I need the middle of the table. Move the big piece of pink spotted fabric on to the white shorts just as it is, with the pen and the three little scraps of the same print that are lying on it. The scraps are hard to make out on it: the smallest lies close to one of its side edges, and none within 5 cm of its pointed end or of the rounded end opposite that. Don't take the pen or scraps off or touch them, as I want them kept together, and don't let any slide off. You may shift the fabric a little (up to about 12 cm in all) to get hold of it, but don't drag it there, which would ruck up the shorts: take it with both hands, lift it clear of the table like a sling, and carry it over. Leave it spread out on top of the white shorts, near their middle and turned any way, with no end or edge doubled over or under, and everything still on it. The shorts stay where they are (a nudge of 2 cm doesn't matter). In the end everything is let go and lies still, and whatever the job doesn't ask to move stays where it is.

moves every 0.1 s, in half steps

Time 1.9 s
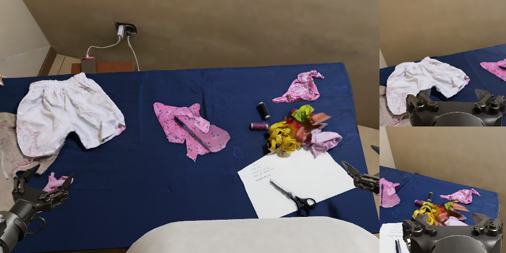C571 R608718305464557573589499545090e582698179 L418717297518557580597502477089e418674152

L500502500e496498500
L500506500498504500500e486494503
L500514500496508500500e471490506
L498520500496512500500e457482509
L498526498494514500500e445474512
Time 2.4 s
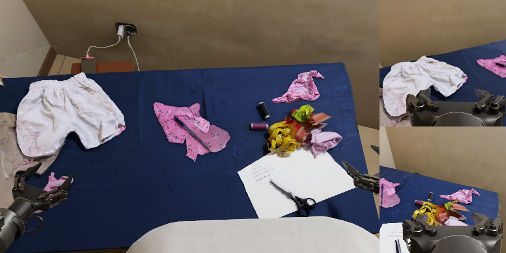C571 R608718305464557573589499545090e582698179 L417720297524558578595501470089e411671154

L496534496492516501500e434468519
L496538496490520501500e424464526
L492542495488522499500e415458535
L486542499488524501500e410452545
L482544499488524503500e407446557
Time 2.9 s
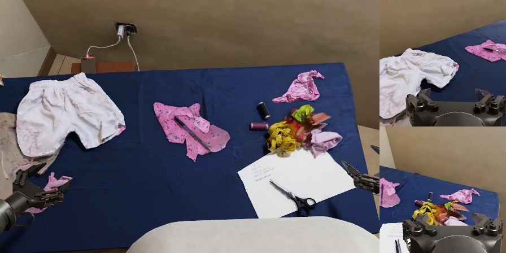C571 R608718305464557573589499545090e582698179 L416728297537565567588499452089e391661164

L480544500486526503500e406440569
L476544502484526503500e407436583
L471540510484526503500e412434595
L471540514484528505500e421432608
L470536522486528505500e430430621
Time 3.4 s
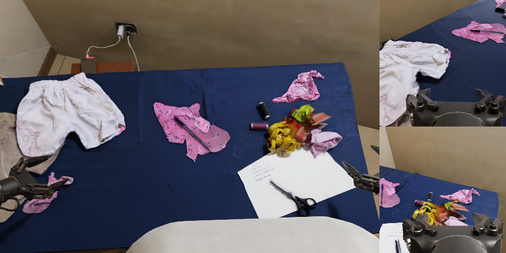C571 R608718305464557573589499545090e582698179 L411737300550573547573494432089e369644188

L474532530488528505500e443432632
L475528538487528507500e457436641
L480524549487528509500e472440650
L489520559489528509500e488444655
L503516568491528507500e503454659
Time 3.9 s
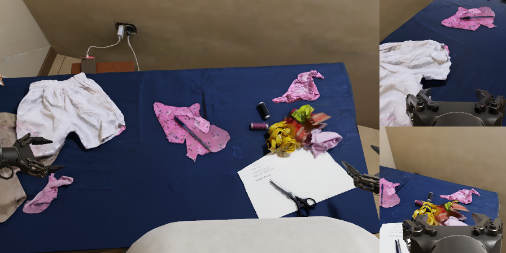C571 R608718305464557573589499545090e582698179 L409742312556579525553489416089e361629226

L512512575493528507500e521458658
L523510582497530508500e536466655
L539510583498530506500e550474650
L556510583500530506500e565482644
L568508584502530504500e575490634
